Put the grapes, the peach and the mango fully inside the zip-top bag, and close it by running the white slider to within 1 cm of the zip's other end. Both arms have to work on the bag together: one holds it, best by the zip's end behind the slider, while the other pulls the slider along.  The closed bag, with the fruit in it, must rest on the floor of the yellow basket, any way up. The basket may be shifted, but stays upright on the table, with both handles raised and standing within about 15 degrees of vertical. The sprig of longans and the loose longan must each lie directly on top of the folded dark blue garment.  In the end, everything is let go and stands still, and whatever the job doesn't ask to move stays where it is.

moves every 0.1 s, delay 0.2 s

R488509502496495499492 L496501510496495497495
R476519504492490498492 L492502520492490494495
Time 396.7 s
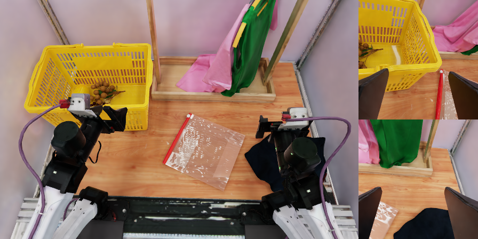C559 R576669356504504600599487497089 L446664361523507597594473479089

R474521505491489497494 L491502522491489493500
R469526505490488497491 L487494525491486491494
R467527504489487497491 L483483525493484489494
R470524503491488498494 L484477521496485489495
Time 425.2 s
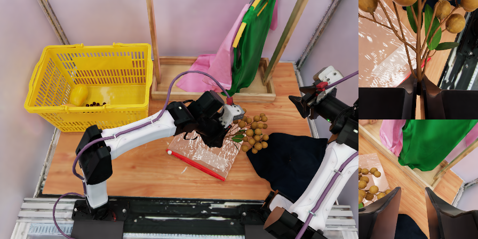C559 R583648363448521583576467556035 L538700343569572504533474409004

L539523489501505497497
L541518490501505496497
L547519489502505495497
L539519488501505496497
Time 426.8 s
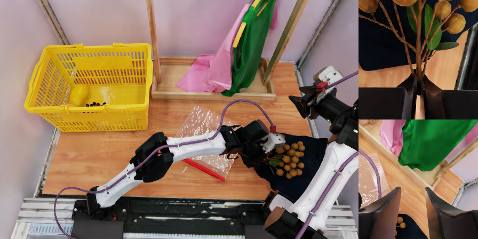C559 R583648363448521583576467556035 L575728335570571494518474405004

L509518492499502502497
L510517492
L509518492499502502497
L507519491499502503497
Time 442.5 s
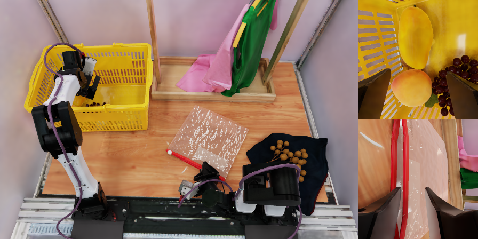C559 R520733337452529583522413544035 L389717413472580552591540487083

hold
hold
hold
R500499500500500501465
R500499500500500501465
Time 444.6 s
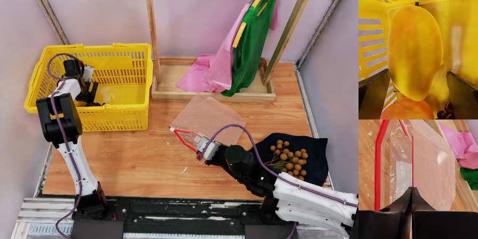C559 R526701350440538571550449570001 L381735418470582549592538492083

R501495494481491506499 L494496505
R502492497483492506499 L494496505
R502489499486494506499 L494496505
R499494495489494505499 L495496504
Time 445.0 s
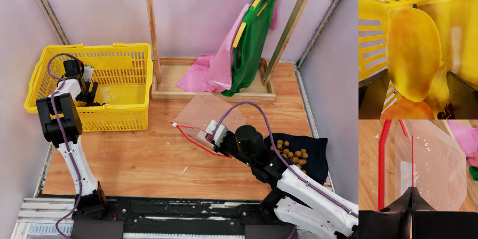C559 R528697352436543563550461577001 L381735418470582549592538492083

R497495492490495504499 L498495504
R496494491492495503499 L500496503
R497491494494496503499 L501496503
R498489495495497503499 L501497502
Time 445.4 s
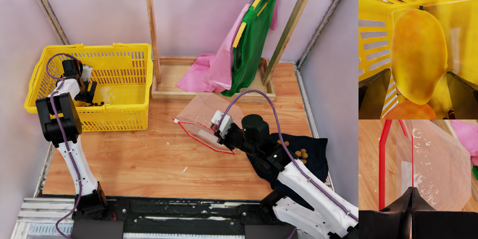C559 R529694354433546558550470581001 L380735419469581549592539493083

R498491496495498502499 L501498501
R498491496495498502499
R498492496495498502499
R499495495496498502499
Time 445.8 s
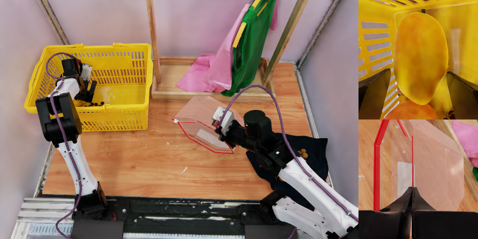C559 R529691354432546557549472582001 L380735420469581550592539494083

R498497494496498502499
R498499493496498501499
R497499494496498501499
R498498494497498501499
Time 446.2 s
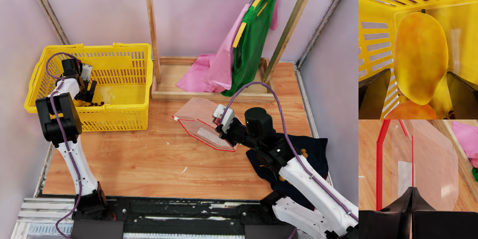C559 R530690355431546556549473583001 L380735420469581550592539494083

R497498495497498502499
R498498495498499502499
R499498497
R499498498
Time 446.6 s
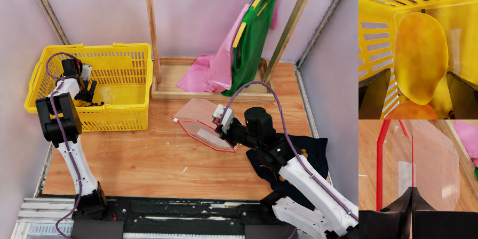C559 R529690354431547554548475584001 L380735420469581550592539494083

R500498499
R500498500
R500498500
R500498500
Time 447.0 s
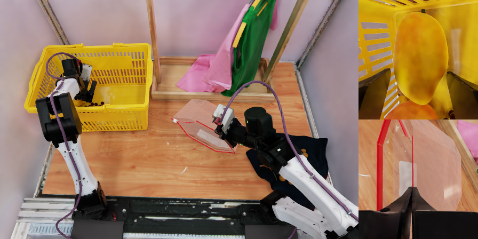C559 R529690353430547554549476584001 L380735420469581550592539494083

hold
hold
hold
hold
hold
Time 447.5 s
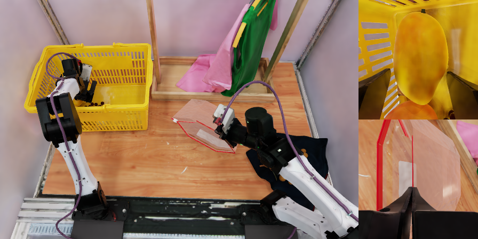C559 R529689353430547554549476584001 L380735420469581550592539494083

L500500500500500500466
L500500500500500500466
L500500500500500500476
L500500499500500499489
L500500500500500500490
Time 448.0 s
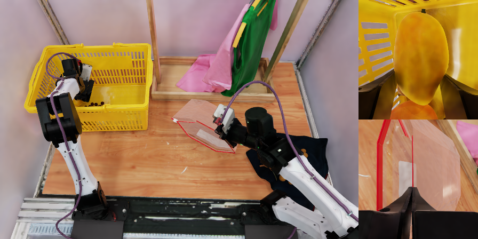C559 R529689353430547554549476584001 L380735420469581550592539494061

L500500500500500500490
L509484497
L517469495500500499490
L523450492499501498490
L530432492499501497490
L532416494500501496490
L532413491500501495490
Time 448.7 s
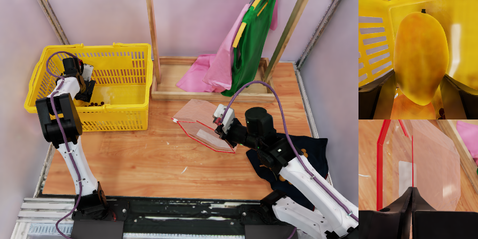C559 R529689353430547554549476584001 L383731418471583547592537491061

L535420483497501492490
L539429476494502491490
L547439471494504488490
L554445468494505486490
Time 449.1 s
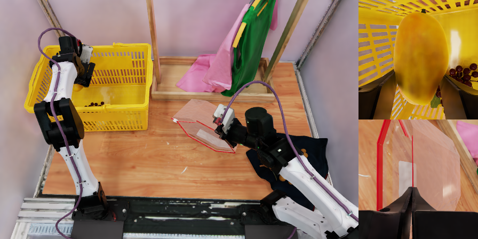C559 R529689353430547554549476584001 L391705420474582551593535490061

L561453464495507484490
L565453462498508483490
L567453462500508482490
L568449463502508482490
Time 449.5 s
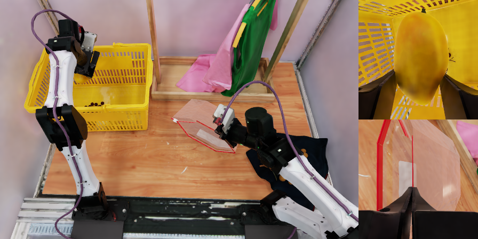C559 R529689353430547554549476584001 L404688416486585551595525483061

L562453468502507483490
L555462470501506484490
L550472470498506485490
L535482476497504488490
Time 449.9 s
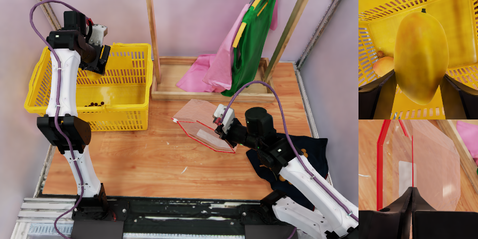C559 R529689353430547554549476584001 L425673408505584554596511474061

L536484475497504488490
L538488473496505488490
L545488469495506487490
L538488473496505489490
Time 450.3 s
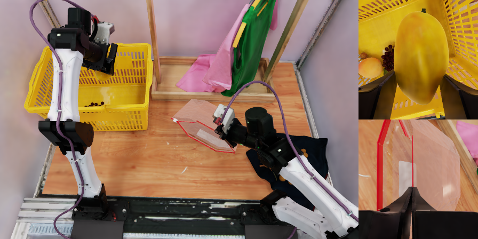C559 R529689353430547554549476584001 L433670403514584552595503470061

L538491472495505488490
L538495471493505488490
L544497468491506486490
L538499471492505488490
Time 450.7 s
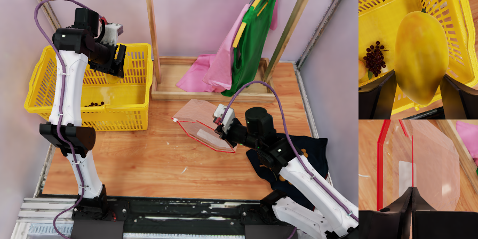C559 R529689353430547554549476584001 L445667397526583549593492464060

L538499470491506488490
L538499469490506488490
L544498467490507487490
L538500470490506489490
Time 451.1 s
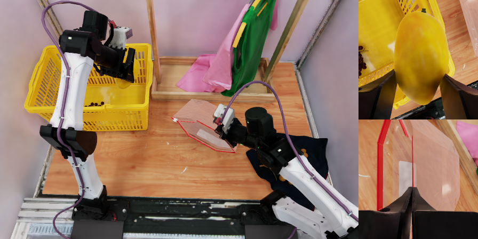C559 R529689353430547554549476584001 L454667392535583543590483460060

L536501466490505490490
L535500465490504490490
L539502461490504490490
L532498471493504491490
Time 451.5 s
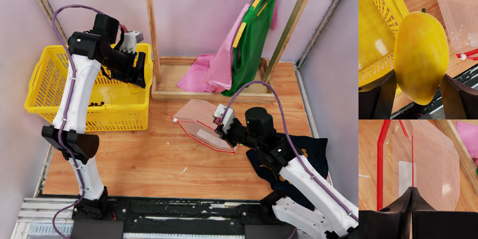C559 R529689353430547554549476584001 L465667385544583535585473456060

L530501470494503492490
L527504469493501494490
L529509461491501495490
L526504468494501495490
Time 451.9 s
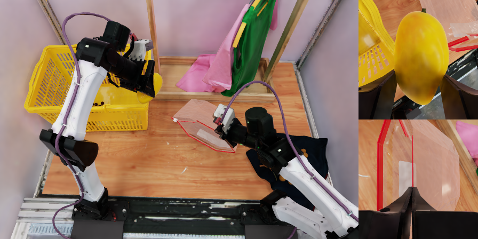C559 R529689353430547554549476584001 L474669375550583526582465455060

L523504469494500496490
L521507469494499497490
L524512462492500499490
L520510468493500499490
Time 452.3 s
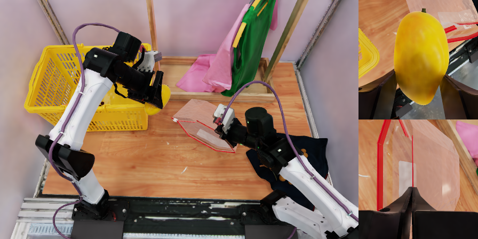C559 R529689353430547554549476584001 L481670365553583520580460455060

L518510469494499500490
L518511469494497500490
L520515462493498501490
L518511469494498501490
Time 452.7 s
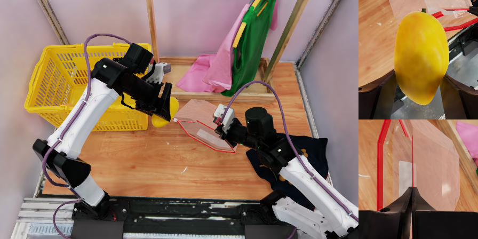C559 R529689353430547554549476584001 L487673355553584514579458456060

L517511471494498501490
L517512471493497501490
L519516464492498501490
L516513469493498501490
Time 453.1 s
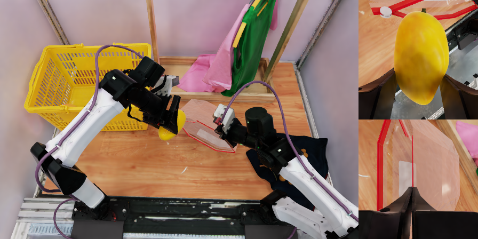C559 R529689353430547554549476584001 L493676345552585509579456457060

L514510474495497501490
L512509480496496501490
L511510480496497501490
L509509481496497501490
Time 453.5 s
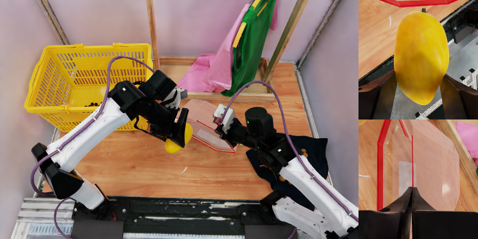C559 R529689353430547554549476584001 L498679336551586504579455458060

L507508485496497501490
L505507488497498501490
L504507489497498501490
L503507489497498501490
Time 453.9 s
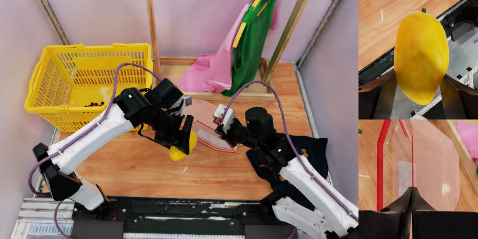C559 R529689353430547554549476584001 L501681331551586501579454460060

L503507489498499501490
L503507488498499501490
L502506491
L501505493
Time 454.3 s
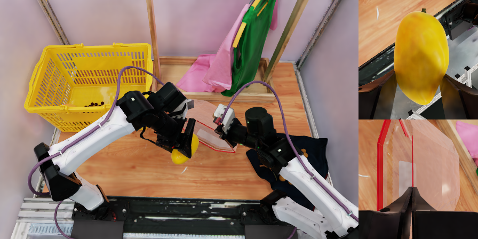C559 R529689353430547554549476584001 L503682328551586500579453461060

L500504496
L499504497
L499504496
L499504496
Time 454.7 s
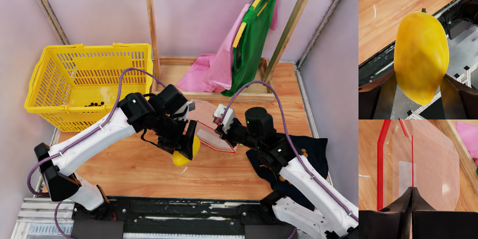C559 R529689353430547554549476584001 L503682327551586500579453461060

L499504497
L499502498
hold
hold
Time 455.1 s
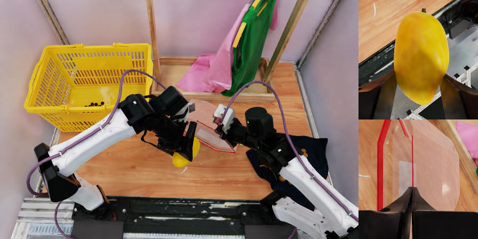C559 R529689353430547554549476584001 L503683327550586499580453462060

hold
L506506508500496499490
L514512517500492497490
L519517524501488496490
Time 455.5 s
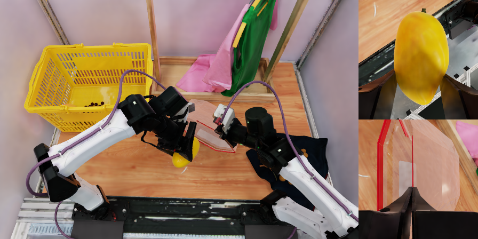C559 R529689353430547554549476584001 L503683327550586500580453462060

L523519530502486494490
L525522532504485493490
L525525534505484492490
L523527534508484492490
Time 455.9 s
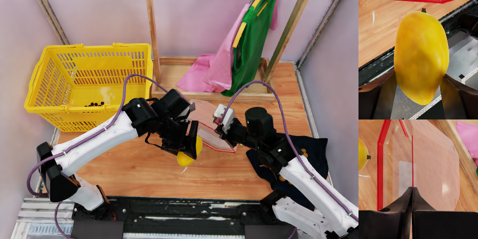C559 R529689353430547554549476584001 L508688331553584506582451470060

L523526534510484491490
R499502498 L522524532514486491490
R498504497 L521522530518487490490
R496510493501500499499 L520521526521489489490
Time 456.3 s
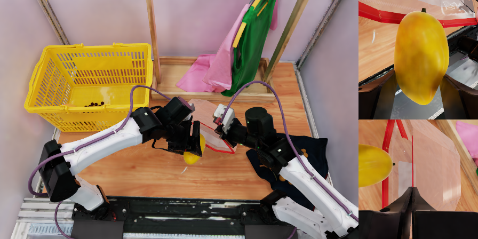C559 R529689353430547554549476584001 L511699336554582516583449478060

R494516489 L519520523523490489490
R493521485502500498499 L517518522523492489490
R494518487503502499499 L516513522521493489490
R495513491504503500499 L514508521518495490490
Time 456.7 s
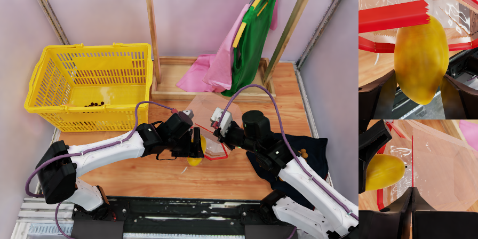C559 R528693351430548553547475585001 L514711339556577532583449476060

R498506496503504502499 L512498519514496492490
R499505499503504502499 L511497517512497493490
R499504498502503502499 L509499513511498495490
R498507496502503501499 L506506510509499497490
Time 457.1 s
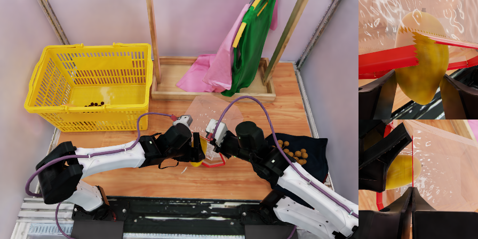C559 R526698347431549553545472585001 L516716342559568543581447473060

R498507496502502501499 L504509508508500498490
R498506496502503501499 L505508509508500499490
R499506497501503502499 L505509509508500499490
R499507496501502501499 L505510508508500499490
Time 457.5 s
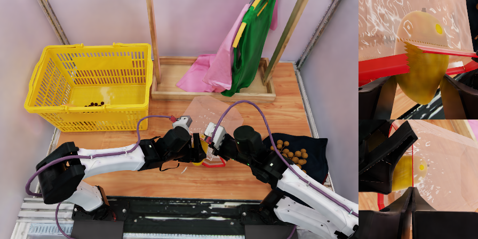C559 R525700346431548554545470584001 L517717343561563548579446471060

R500506497 L505509508507500500490
R500504498 L504506507505500500490
L504503508504500501490
L503503507504500501490
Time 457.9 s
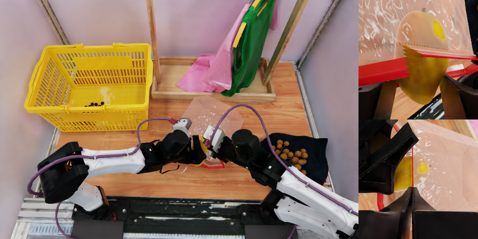C559 R524702345432547555546468583001 L517719344562560550578446468060

R500502498 L503504506503500501490
R500502498 L503504506503500501490
R501502498 L502504505
L501502504
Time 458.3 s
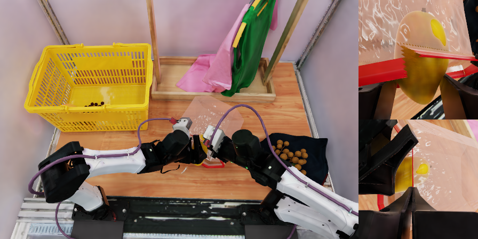C559 R524702346432547557546468582001 L518720344562559551578446467060

L500500503
R499499498 L499500502
R499500498
R498500498
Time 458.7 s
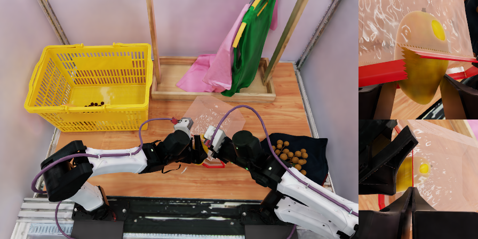C559 R525702346433547558548468582001 L518720345562558552578447466060

R498500498
R498500498
R499500498
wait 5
L500501500500500501517
L500501500500500501517
L500501500500500501514
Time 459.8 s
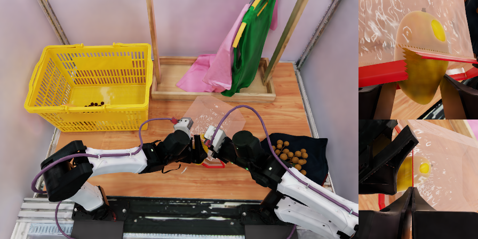C559 R525702346433546558548468582001 L518720345562558552578447466061

hold
hold
hold
hold
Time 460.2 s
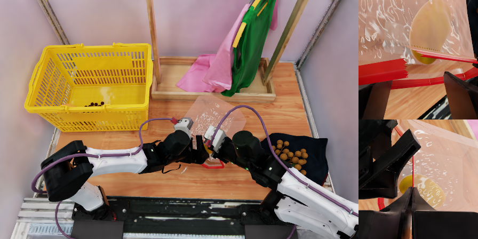C559 R525702346433546558548468582001 L518720345562558552578447466075

L491491493
L481481485
L479478483
L474469481
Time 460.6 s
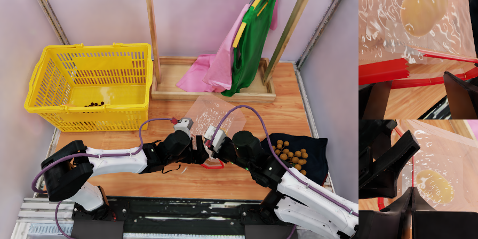C559 R525702345432546557547469582001 L517720345561560552579449467075

R503502504500503499499 L473470480
R505502506501504498499 L475481481498502502500
R505502506501504498499 L474480489497504504500
R505502506501504498499 L474478496496506506500
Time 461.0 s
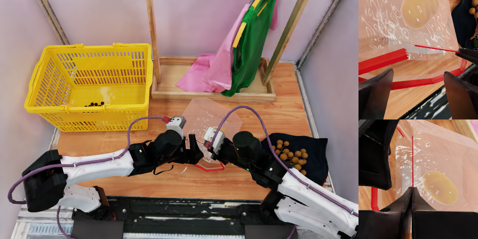C559 R523701344429546554545470584001 L510709341562556555578448466075

R504502505501504499499 L478476500497507506500
R504496506500503499499 L482462509498509504506
R504490506499503500499 L485456512499511503506
R503483505 L484455516498513504500
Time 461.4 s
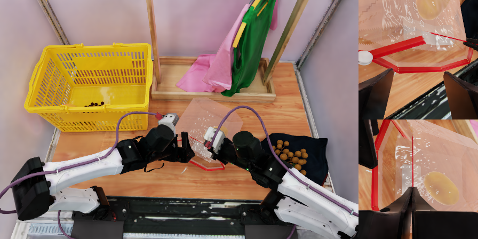C559 R524701344431546555546469583001 L503705343558563552581453465077

R502480504 L489466508498512503500
R501475505499501503499 L489471506497513505500
R501476505498500503499 L488475505496514506500
R502474506497500503499 L486467511496515507500
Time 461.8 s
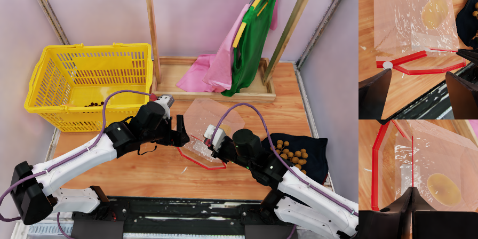C559 R525699345432547556547470583001 L498694350558565549582457461081

R500478503498499503499 L488469510497512504500
R499478501497498503499 L489469507497513504506
R499479500497497503499 L487471505496514504506
R500475503497497504499 L484465511496514505500
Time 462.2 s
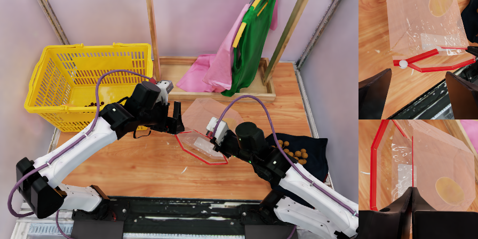C559 R526695347433548557549471582001 L494686357556569545582462457082

R499478502498498504499 L488470507497512503500
R497484499498497503499 L486472505498513504500
R496489496499496503499 L483474504497514505500
R496491497499497502499 L480470511498514506500
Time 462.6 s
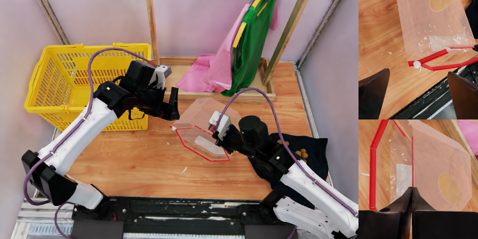C559 R527691349433548557550473582001 L490678364555573540581466451086

R496490498500497503499 L473472515500513507500
R497489498500498503499 L469479511501515509500
R497490499500498503499 L469485506501515509500
R498492500 L466489507503515509500
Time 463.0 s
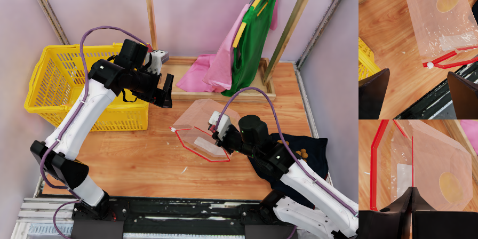C559 R527690348432549555549475583001 L483670373551577537579474445086

R499496500 L465493507505515509500
L464495509506515509500
L464494512508515509500
L464493515509515509500
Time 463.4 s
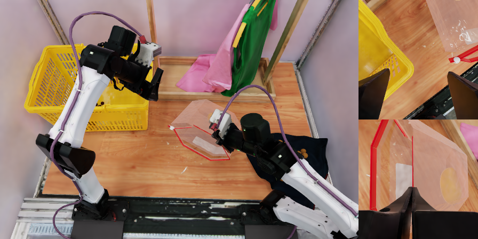C559 R526688348430547554548476584001 L472669379545582536576486436086

L465493516509515509500
L464493518510515509500
L464493519510515509500
L464494518510514510500
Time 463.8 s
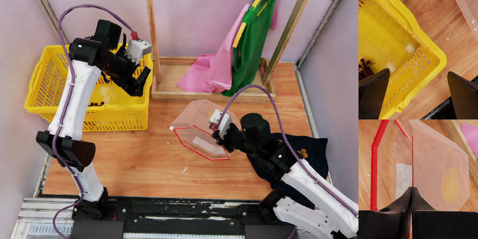C559 R526688348430547554548476584001 L458669386539584538568501427086

L463494518510514510500
L463495518510514511500
L464495518509513510500
L463498515507512511500
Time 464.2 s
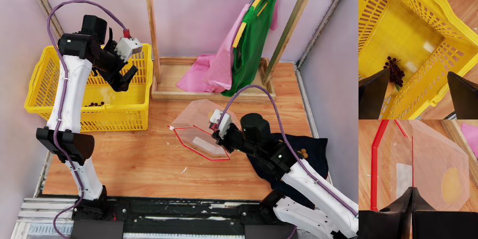C559 R526688348430547554548476584001 L445669394533585542559516421086

L462501512505512511500
L461504508503511511500
L460506504501511512500
L460509502499510512500
